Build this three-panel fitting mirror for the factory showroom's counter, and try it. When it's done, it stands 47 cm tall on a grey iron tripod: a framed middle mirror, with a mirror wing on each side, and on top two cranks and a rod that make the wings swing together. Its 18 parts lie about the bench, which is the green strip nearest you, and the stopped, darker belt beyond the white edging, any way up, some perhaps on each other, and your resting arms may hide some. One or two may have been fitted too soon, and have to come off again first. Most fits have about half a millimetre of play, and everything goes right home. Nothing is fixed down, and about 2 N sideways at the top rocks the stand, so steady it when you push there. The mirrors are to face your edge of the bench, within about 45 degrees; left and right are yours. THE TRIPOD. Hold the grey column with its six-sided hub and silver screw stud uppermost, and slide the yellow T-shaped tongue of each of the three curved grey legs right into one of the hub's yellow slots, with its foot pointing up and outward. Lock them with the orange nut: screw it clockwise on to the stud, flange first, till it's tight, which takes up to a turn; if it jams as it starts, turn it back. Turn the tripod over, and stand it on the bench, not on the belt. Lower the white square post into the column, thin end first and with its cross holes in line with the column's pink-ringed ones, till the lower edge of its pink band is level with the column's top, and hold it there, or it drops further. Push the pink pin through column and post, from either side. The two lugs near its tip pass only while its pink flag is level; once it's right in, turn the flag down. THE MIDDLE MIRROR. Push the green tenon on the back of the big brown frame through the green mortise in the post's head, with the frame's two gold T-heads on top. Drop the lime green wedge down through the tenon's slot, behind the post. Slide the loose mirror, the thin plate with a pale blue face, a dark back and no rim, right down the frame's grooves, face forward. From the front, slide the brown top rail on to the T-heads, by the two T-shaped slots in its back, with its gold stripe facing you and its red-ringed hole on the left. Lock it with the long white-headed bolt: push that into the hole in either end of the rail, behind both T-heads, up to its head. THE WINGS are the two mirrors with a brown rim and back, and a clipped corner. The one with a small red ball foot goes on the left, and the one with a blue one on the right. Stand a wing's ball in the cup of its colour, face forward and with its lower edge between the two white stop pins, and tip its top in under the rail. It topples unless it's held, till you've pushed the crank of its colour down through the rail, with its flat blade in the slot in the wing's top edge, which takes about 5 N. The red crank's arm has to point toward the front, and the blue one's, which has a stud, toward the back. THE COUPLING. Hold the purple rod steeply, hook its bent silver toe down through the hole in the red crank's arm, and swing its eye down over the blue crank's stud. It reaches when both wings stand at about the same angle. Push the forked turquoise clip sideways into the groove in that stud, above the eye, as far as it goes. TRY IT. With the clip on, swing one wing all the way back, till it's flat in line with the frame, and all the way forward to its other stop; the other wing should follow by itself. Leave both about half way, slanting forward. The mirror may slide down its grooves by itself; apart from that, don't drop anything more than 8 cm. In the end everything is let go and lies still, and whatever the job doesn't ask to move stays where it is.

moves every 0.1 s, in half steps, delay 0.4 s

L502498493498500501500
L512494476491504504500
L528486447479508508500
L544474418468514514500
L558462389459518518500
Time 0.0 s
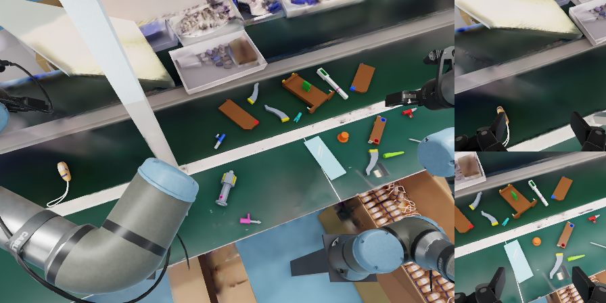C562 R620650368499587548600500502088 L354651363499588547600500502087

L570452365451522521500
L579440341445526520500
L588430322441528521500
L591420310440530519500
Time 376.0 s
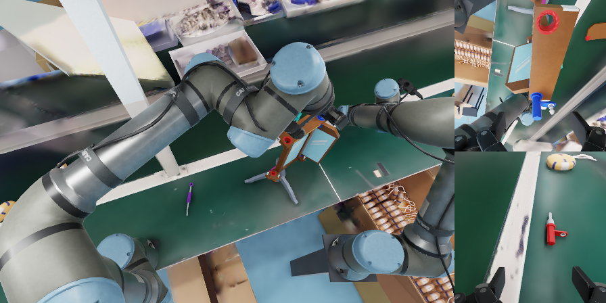C562 R692744435565571529543497410088 L558638352542584536435499576088

R505502496
R500504497
hold
hold
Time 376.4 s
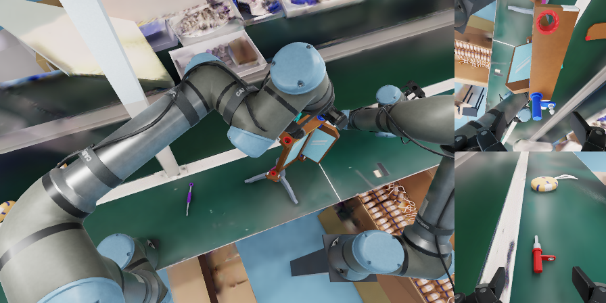C562 R700742434572563530538501407088 L558638352542584536435499576088

R507512502498500501460
R514522505498500501460
R518526507500500503460
R518526507500500500465
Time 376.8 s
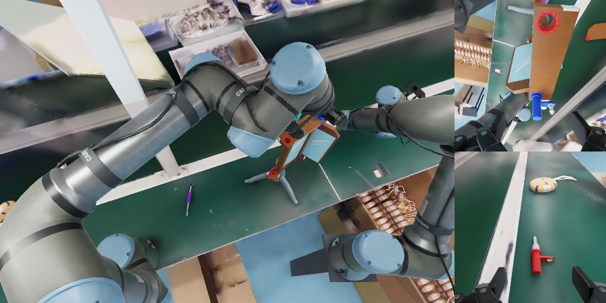C562 R700742434572563529537500407088 L558638352542584536435499576088

R515524507500500500482
R515524507500500500489
R514520505
R514520505
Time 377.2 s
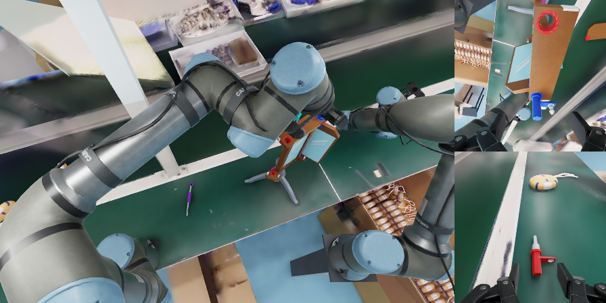C562 R703746435572564529537500407047 L558638352542584536435499576088

R511518505
R507512502500500500464
R504506502500500500464
R501502502500500500464
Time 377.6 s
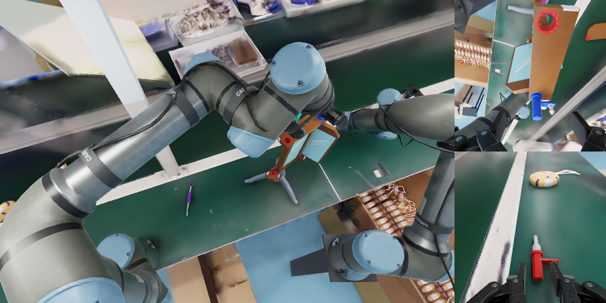C562 R705749436572564529537500407036 L558638352542584536435499576088

R501500502500500500481
R500500500500500500486
R500500500500500500486
R500500500500500500486
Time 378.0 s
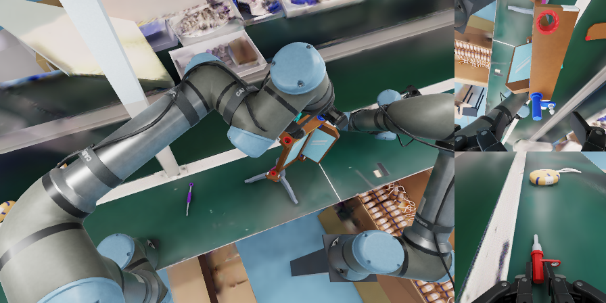C562 R706751436572564529537500407014 L558638352542584536435499576088

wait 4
R500488500
R500476500
R500466500
R500464500
R500464500
R500474500
R500488500
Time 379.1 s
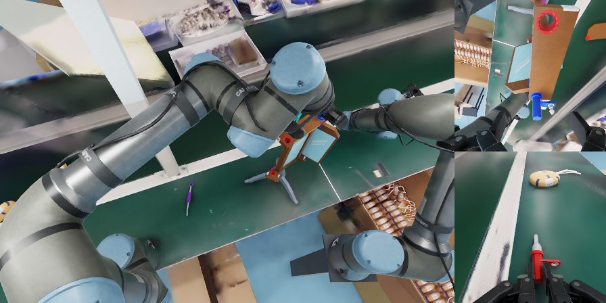C562 R706748436572564528537500407014 L558638352542584536435499576088

hold
hold
L494490519502502503500
L479466570507506510500
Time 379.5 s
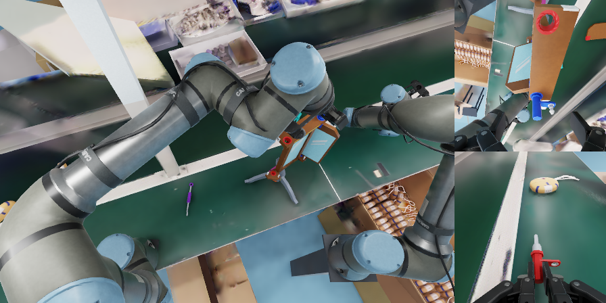C562 R706744436572564528537500407014 L558638352542584536435499576088

L453434633513510521500
L426414677516514528500
L407410682515516531500
L404424657512514526500
L428450605509510519500
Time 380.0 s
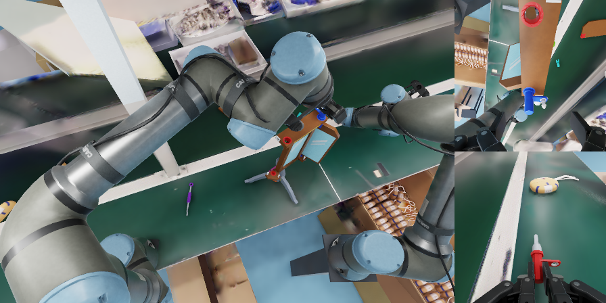C562 R706744436572564528537500407014 L555633363538584538438493578088

L464478549504504509500
L491496511
hold
hold
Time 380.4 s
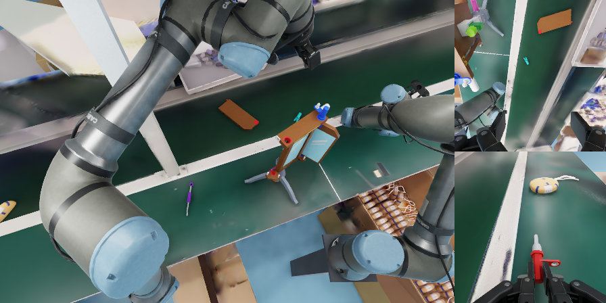C562 R706744436572564529537500407014 L539618391527587542447477582088

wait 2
L500510507500502503500
L500534524501506509500
L503572548504512519500
L500612572508518531500
L499650587508524541500
L495678598509530550500
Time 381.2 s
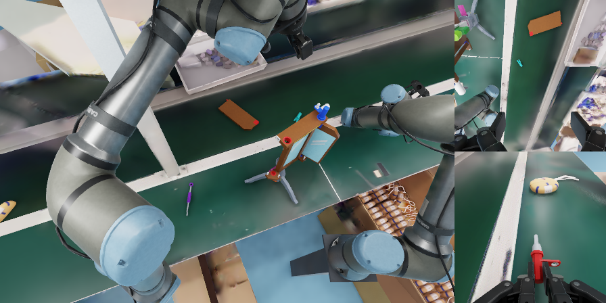C562 R706744436572564529537500407014 L538620394526587542450475583088

L489704600508534556500
L480722594506540562500
L470736584501542566500
L460740574496544570500
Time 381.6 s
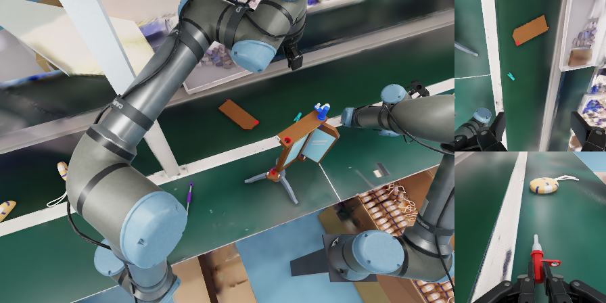C562 R706744436572564529537500407014 L538643408511589544469461587088

L452738560495546571500
L445730543492546570500
L438716528488544568500
L436698514484540563500
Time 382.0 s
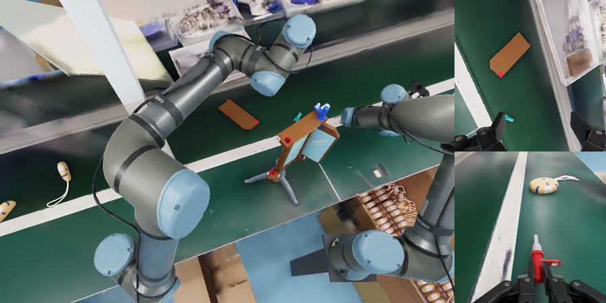C562 R706744436572564529537500407014 L533684424487588546509455589088

L438674503484538559500
L441648494485534551500
L450620489486526542500
L460586489489518533500
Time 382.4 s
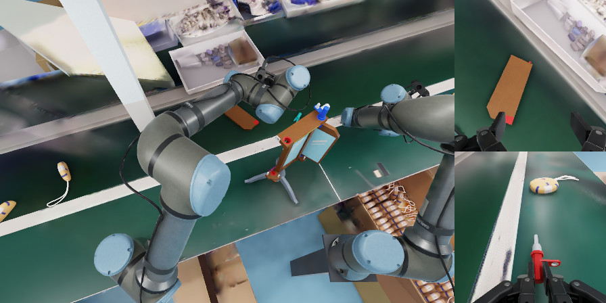C562 R706744436572564529537500407014 L522723430463580548549473583088

L477554492493512520500
L489524495497506510500
L497508500
hold
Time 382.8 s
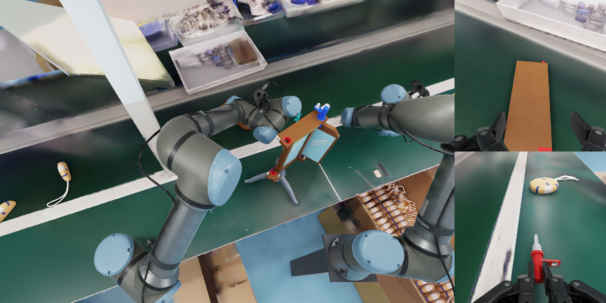C562 R706744436572564529537500407014 L513746429450572549567496574088

hold
hold
hold
L496510505
